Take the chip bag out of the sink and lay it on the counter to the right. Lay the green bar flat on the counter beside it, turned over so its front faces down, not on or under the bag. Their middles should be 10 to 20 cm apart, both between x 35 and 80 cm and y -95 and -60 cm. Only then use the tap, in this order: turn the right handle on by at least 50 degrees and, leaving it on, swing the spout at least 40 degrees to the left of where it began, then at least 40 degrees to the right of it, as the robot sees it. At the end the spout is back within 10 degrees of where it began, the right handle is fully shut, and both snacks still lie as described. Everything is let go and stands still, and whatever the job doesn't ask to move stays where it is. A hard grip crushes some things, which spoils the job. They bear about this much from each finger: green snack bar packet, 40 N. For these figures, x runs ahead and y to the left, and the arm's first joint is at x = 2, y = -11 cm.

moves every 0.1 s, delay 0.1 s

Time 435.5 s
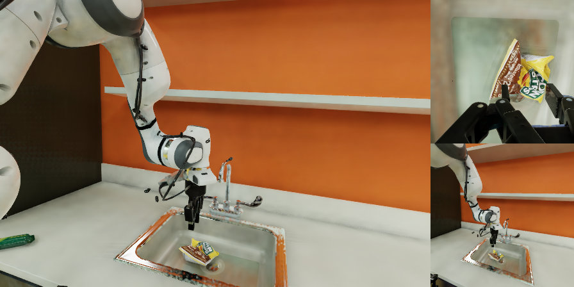C510 R488606424500600500525500597046e440462351

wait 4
R493512499
R487523499
R480539499500499500500
R475551499
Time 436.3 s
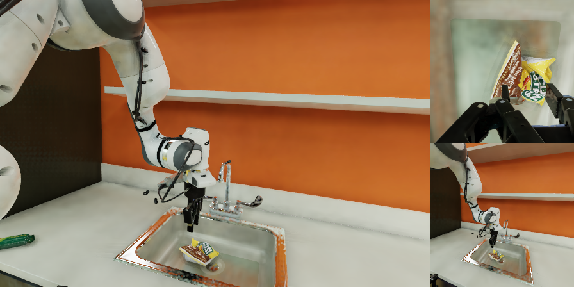C510 R486609424500600499525501597046e440463353

R479551499
R485546498501499500500
R493538499
R498533501
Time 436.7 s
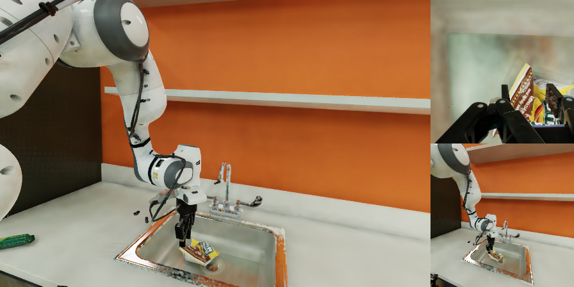C510 R481623423500600499525501597046e440470360

R500530503
R500529504
R500521504
R501513504
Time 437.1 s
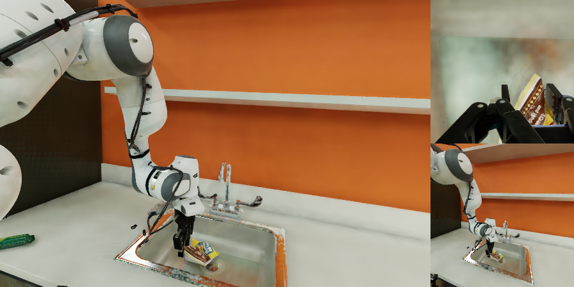C510 R480632422501600499525501597046e441476364

R501505504
R500500504
R500499503501498501500
R499499502501498502500
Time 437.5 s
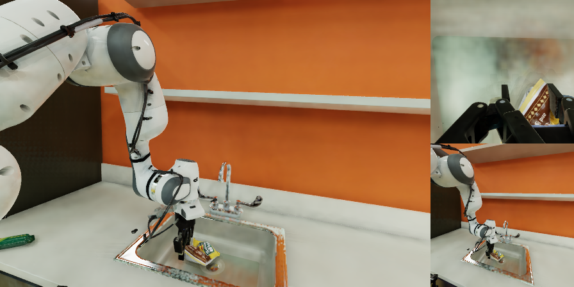C510 R480634423501600499526501597046e442478365

hold
hold
hold
hold
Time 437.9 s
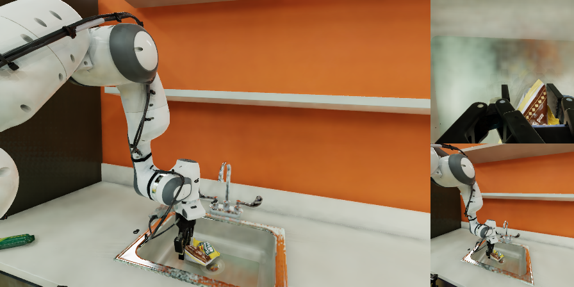C510 R480634424500600500524500597046e443478365

hold
R498499500
hold
hold
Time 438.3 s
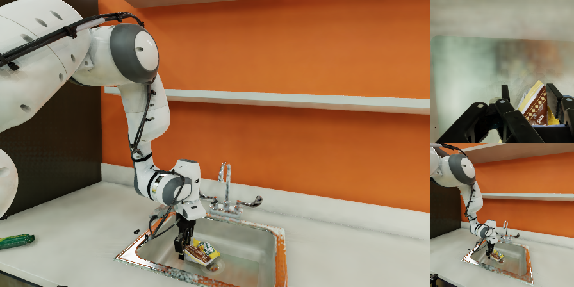C510 R480634424500600500524500597046e443478365

hold
hold
R500499499500500499460
R500499499500500499460
R500499499500500499460
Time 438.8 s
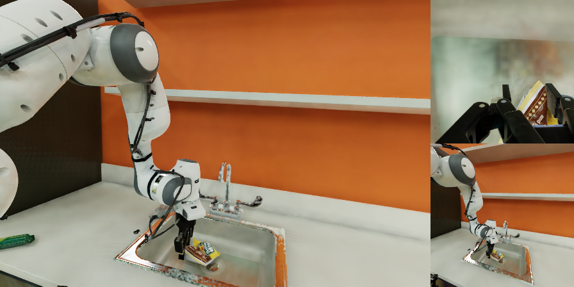C510 R480634424499600500524500597039e443478365

R500499499500500499467
R500499499500500499476
R500499499500500499482
R500499499500500499482
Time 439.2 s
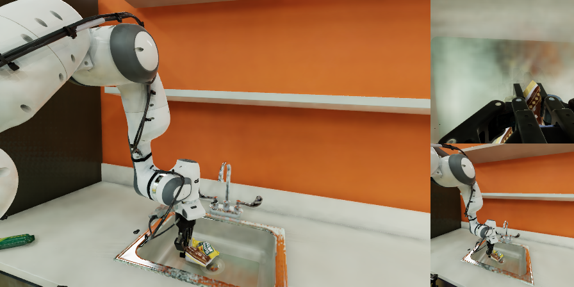C510 R480634424500600500524500597019e443478365

R501499498500500500482
R501499498
R500500498
hold
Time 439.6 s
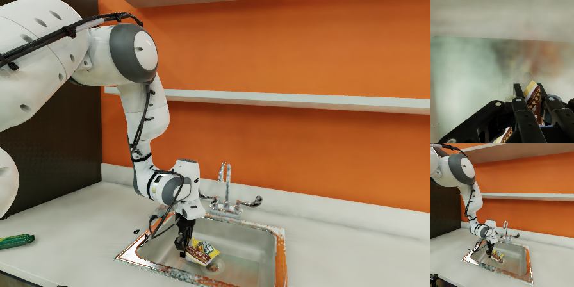C510 R480634424500600500523500597019e443478365

hold
R500487499
R502475499
R507452495
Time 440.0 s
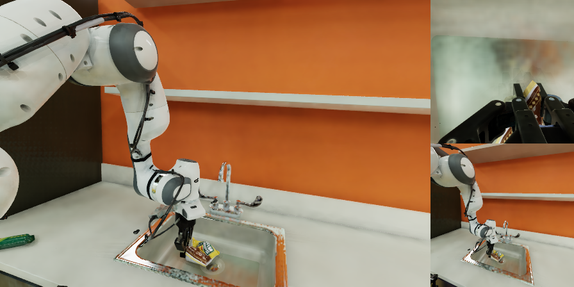C510 R481633424500600500523500597019e442477364

R510434490
R521427477
R530426465
R539432454498498501490
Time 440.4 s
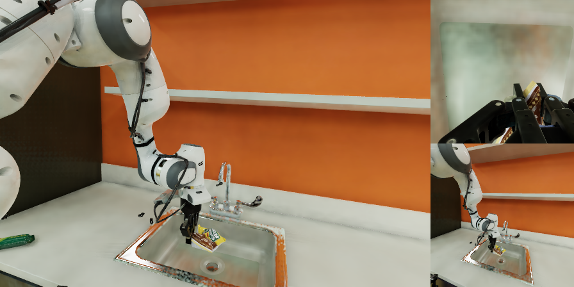C510 R486618423501600502525498597019e441468357

R544438449497498501490
R549450445498498502490
R553459444498498502490
R558473442498498502490
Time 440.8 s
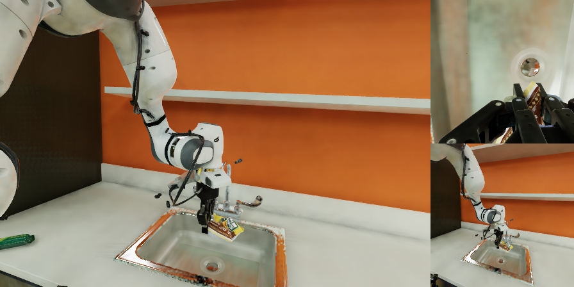C510 R501600409501600502526498597019e442457344

R561484441498497501490
R562492442498497501490
R563496443498497501490
R563497445498497502490
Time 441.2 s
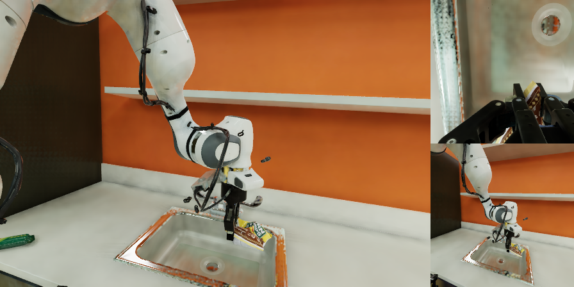C510 R520595391502600501526498597018e448454336

R565497448498498502490
R568498451499498502490
R571500453
R573503453499498502490
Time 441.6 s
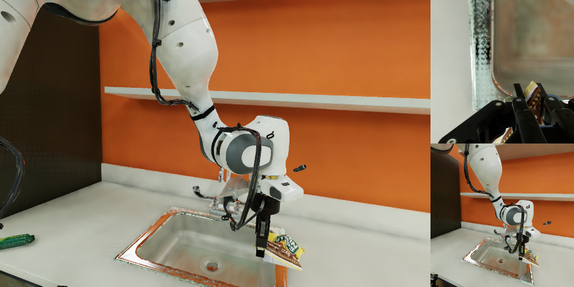C510 R538593373502600501526498597018e454454332

R575504453498498502490
R575506454498498502490
R575507455498498502490
R567514463499498502490
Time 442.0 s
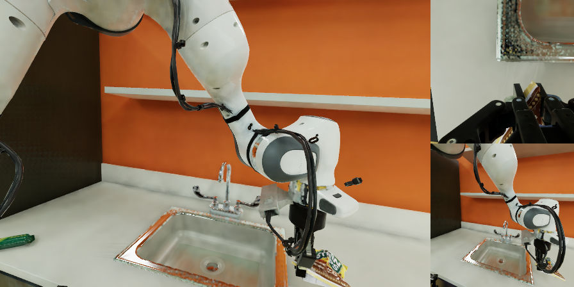C510 R555592358502600501526499597018e462457330

R559520471499497502490
R548528482499497502490
R539533490499497503490
R531535497499498503490
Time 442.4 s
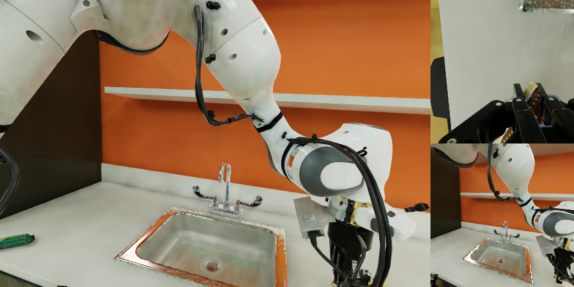C510 R572595345502600500526499597018e472465329

R526535500499498503490
R520527503500498502490
R515518504
R512510505
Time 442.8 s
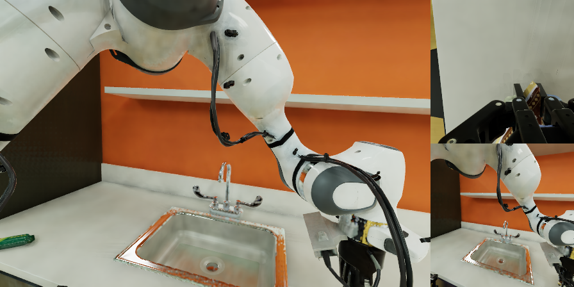C510 R576603343501600499525501597018e477471331

R511506504
R510505504
R509505503
R507506502
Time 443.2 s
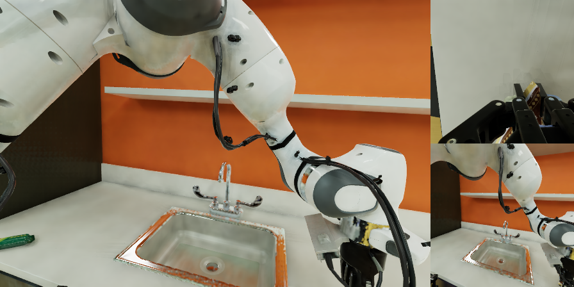C510 R577603343502600499525500597018e478473331

R505505502
R503503501
hold
hold
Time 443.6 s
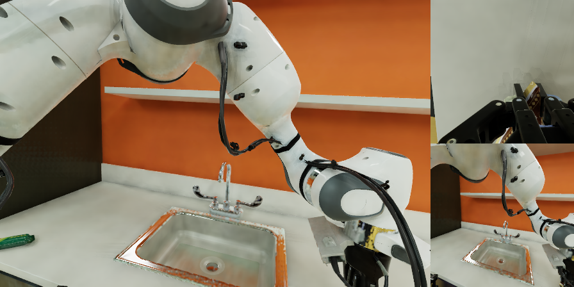C510 R579605344500600500524500597018e481475331

R499498501
R498498500
R498498500
R498499500
R498499500
R498499500
R498499500
R498499500
R498497500500500500540
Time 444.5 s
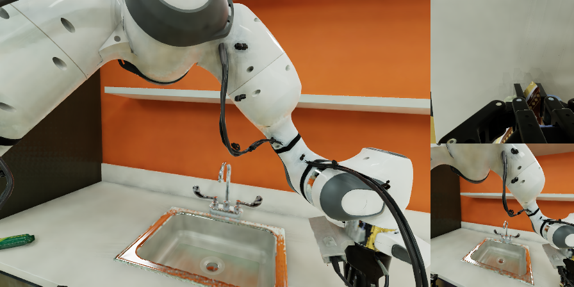C510 R580605344500600500524500597018e481475331

R498496500500500500540
R498484500500500500540
R498472500500500500540
R491451506500496500539
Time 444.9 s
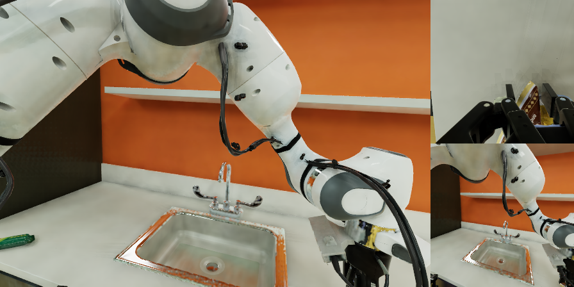C510 R580604344500600500524500597041e480474330

R483435511499492500530
R464445527498481500520
R445462540498472500511
R431483549498465499500
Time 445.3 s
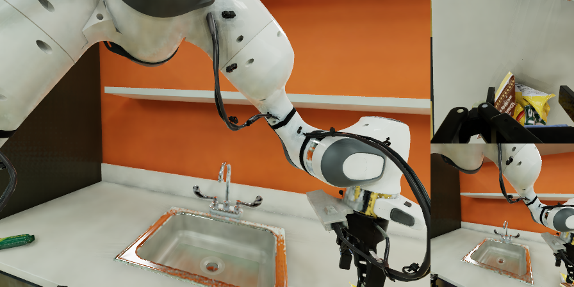C510 R577589351500600502513498599074e474467329

R425497552498462499500
R427502550499461498500
R431502548499461497500
R433500544500462496500
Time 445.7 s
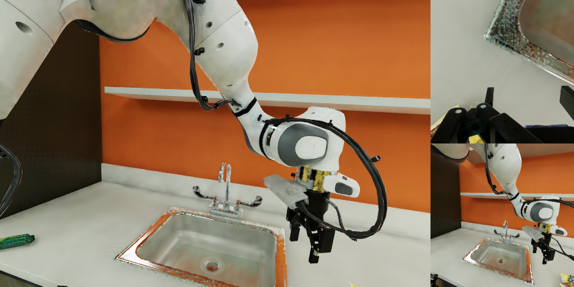C510 R559587367498600501481499598075e465460331

R434498542500462496500
R434497540501461496500
R434497538502461496500
R433497535502461496500
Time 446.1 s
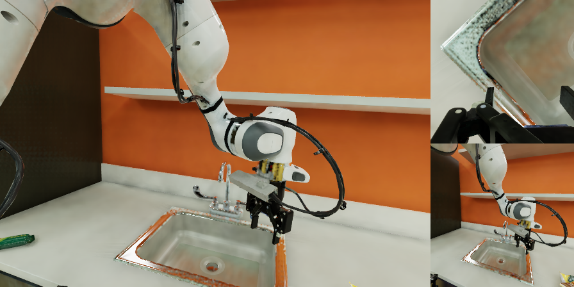C510 R537588386498600501441498581075e457455332

R433497532502461495500
R433497530502461495500
R432498528503461495500
R431498526503461496500
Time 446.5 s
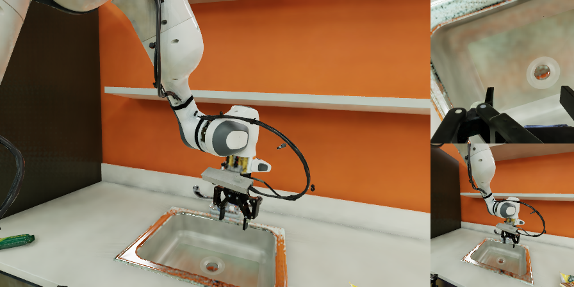C510 R516588399498600502414497552075e450452331

R431498523504461496500
R431498520504461496500
R431497518505461496500
R430497515505461497500
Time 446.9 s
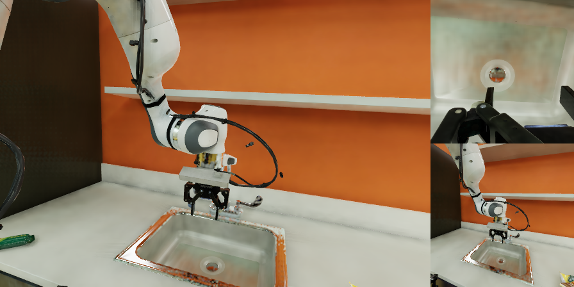C510 R494589408497600504401496515075e444450331

R430497513505461497500
R429497511506462498500
R428497510506462499500
R426498507507462500500
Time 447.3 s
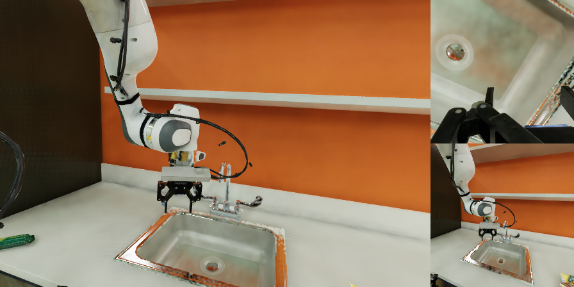C510 R475589413495600506402496479075e439448330

R426498505507462500500
R425498502507463501500
R425497499507463501500
R424497496507463502500
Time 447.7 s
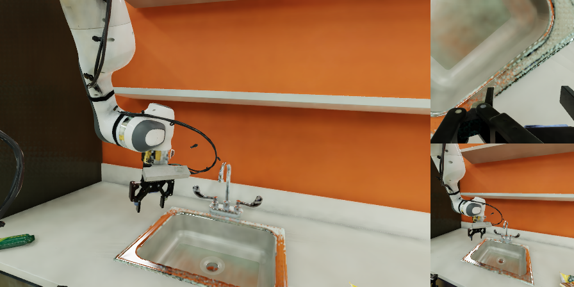C510 R448589417488599507421495439075e433446329

R424497494507463502500
R423497491507463503500
R423498489506463503500
R423498486505463504500
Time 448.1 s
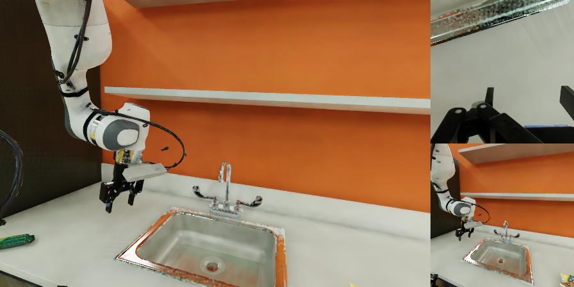C510 R422589416480598505450494413075e428445328

R422498484505463505500
R421498482504463506500
R421499481503463506500
R420500480502463506500
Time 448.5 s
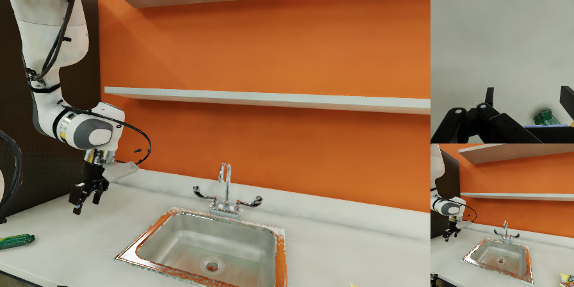C510 R397589411473596500487496401075e423445329

R418500482502463507500
R419501485501465508500
R420502487501466509500
R436503492500473508500
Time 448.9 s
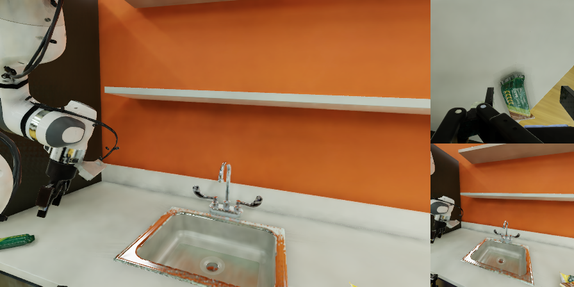C510 R372589404469595490525498403075e419446330

R450504496500478506500
R472505502500487504500
R486505505500493502500
R495504506500496501500
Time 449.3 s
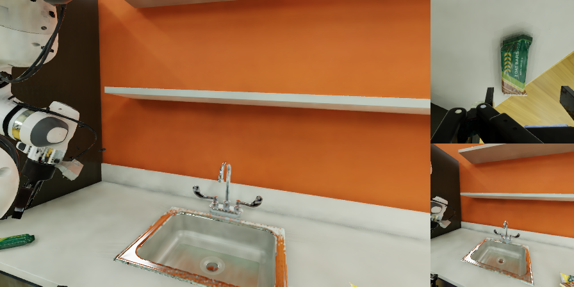C510 R358589400467593483544500410075e418448334

R498503506
R499502506
R499502506
R500502505
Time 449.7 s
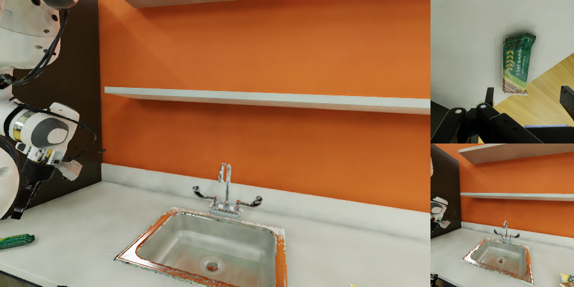C510 R357589401467593482546500411075e418449336

R500502503
R500501502
hold
hold
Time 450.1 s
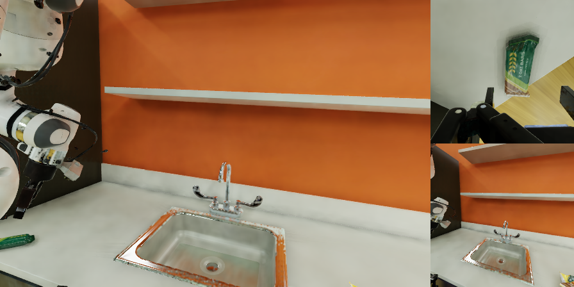C510 R357590402466593482547500412075e419449337

hold
hold
hold
hold
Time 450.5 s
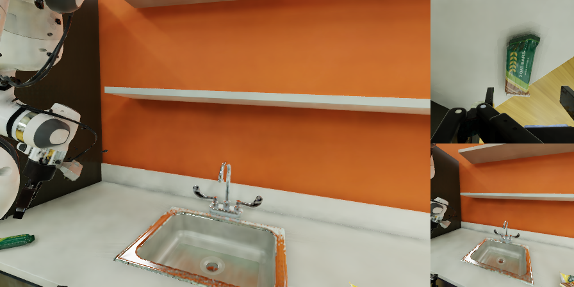C510 R357590402467592482547500412075e419450338

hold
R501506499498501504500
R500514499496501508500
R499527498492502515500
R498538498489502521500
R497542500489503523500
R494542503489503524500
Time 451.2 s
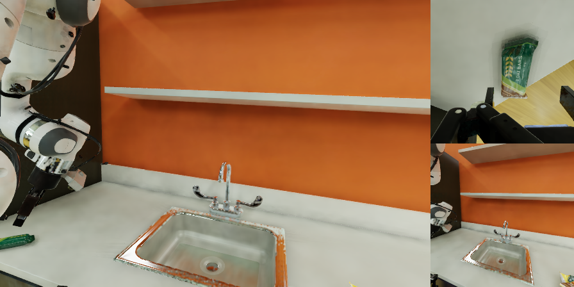C510 R358596400457587476546499411075e423454344

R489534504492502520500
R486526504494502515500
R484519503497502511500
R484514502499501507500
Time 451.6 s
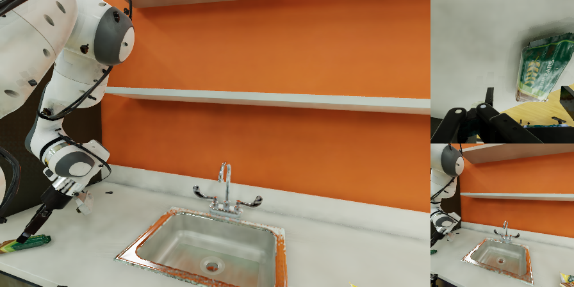C510 R358608400444577470545498411075e432465356

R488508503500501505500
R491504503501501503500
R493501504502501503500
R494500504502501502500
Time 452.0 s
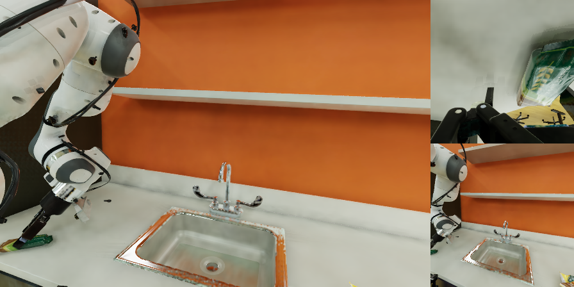C510 R356611399441575468545497411075e434469360

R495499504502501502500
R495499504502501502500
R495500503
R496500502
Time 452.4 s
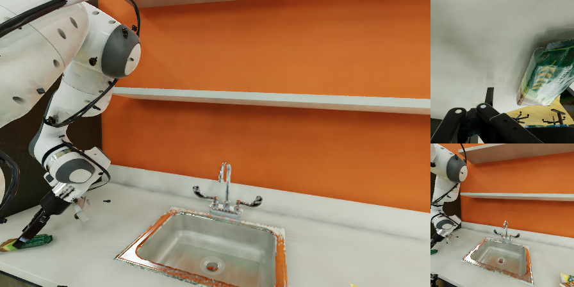C510 R355610400441574469545499411075e434469360

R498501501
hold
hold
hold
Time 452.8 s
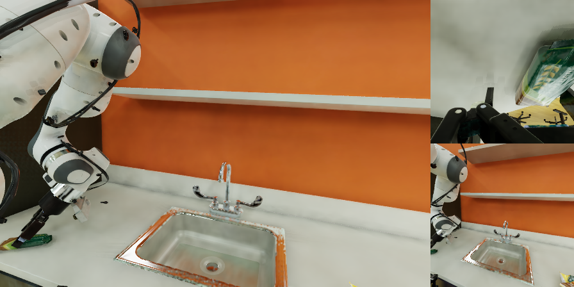C510 R354611400440574470545500411075e434470360

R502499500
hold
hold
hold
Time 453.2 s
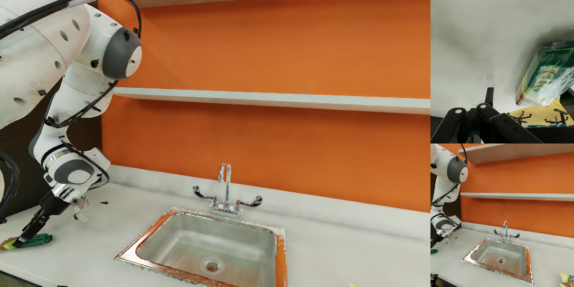C510 R354611401440574470544500410075e434470360

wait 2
R510498497500503500500
R520496497500506500500
R529497499500507499500
R535498500500508499500
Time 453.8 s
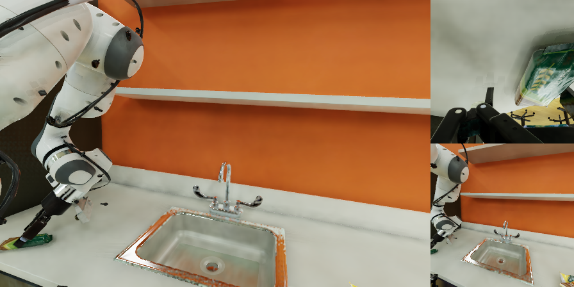C510 R356611401438573472541500409075e436470360

R534498502500507498500
R531498503501506498500
R521497501501503497500
R513497499501501497500
